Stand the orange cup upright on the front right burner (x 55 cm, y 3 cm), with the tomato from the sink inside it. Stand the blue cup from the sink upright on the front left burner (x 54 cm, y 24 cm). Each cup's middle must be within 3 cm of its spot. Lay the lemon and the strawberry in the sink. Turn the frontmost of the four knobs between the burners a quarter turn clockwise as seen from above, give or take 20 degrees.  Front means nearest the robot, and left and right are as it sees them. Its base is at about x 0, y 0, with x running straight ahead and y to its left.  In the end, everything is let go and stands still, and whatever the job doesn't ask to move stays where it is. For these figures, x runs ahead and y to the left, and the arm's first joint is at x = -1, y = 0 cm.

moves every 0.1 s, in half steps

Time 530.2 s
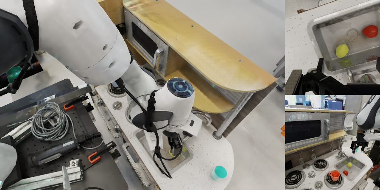C555 R526684321500600499469501595088e447535305

R525496507502494502500
R525502509502494502500
R523504508502494502500
R523504508504494500500
R523506508504496500500
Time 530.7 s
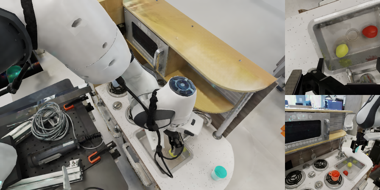C555 R527683321500600499468501595088e447535305

R523506508
R521506508
R517508506
R511508505
R504506504
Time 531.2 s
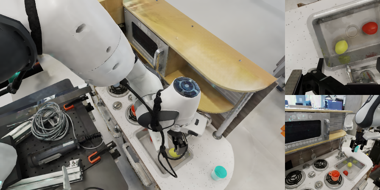C555 R530684322500600500467500594088e448537304

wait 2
R496498500
R496496500
R496496500
R496496500
R496496500
R496496500
R496496500
R496496500
R496496500
R496496500
R496496498
R496496498
R496498498
hold
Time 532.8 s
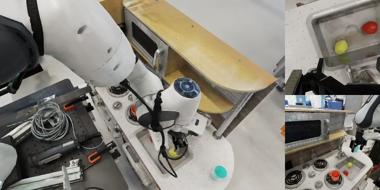C555 R530684322500600500467500594088e448537304

hold
hold
hold
hold
hold
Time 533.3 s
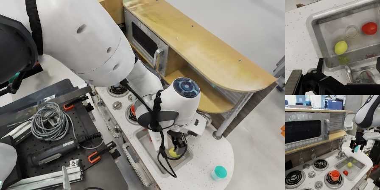C555 R529684322500600500467500594088e448537304

hold
hold
hold
hold
hold
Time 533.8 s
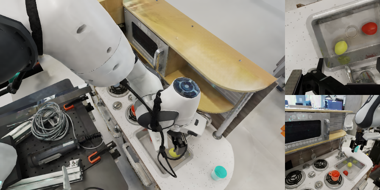C555 R529684322500600500467500594088e448537304

hold
hold
hold
hold
hold
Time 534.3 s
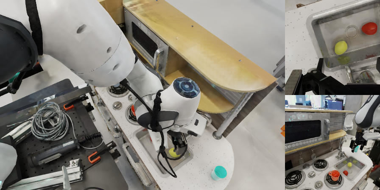C555 R529684322500600500467500594088e448537304

done
